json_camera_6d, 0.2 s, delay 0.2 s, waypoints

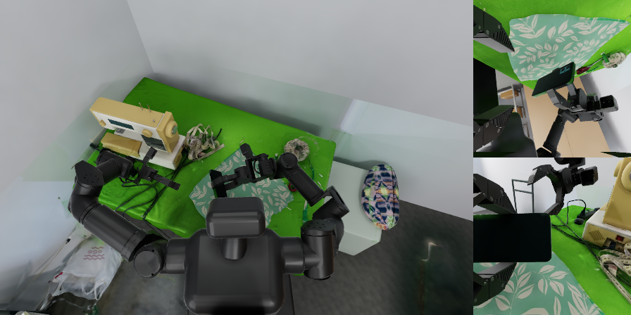R -86 134 1253, -81 40 43, 53 21 82, 85. L -246 134 1226, 89 44 11, 16 -9 -98, 95. Camera 1275, -2 -49 -87
{"right": {"position": [-0.086, 0.134, 1.253], "rotation": [-0.240, -0.892, 0.382, 0.533, 0.208, 0.820], "gripper": 0.085}, "left": {"position": [-0.246, 0.134, 1.226], "rotation": [0.418, -0.896, 0.152, 0.161, -0.092, -0.983], "gripper": 0.095}}

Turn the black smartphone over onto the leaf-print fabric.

{"right": {"position": [-0.067, 0.135, 1.267], "rotation": [-0.308, -0.879, 0.363, 0.631, 0.098, 0.770], "gripper": 0.070}, "left": {"position": [-0.264, 0.126, 1.236], "rotation": [0.527, -0.847, 0.065, 0.181, 0.038, -0.983], "gripper": 0.091}}
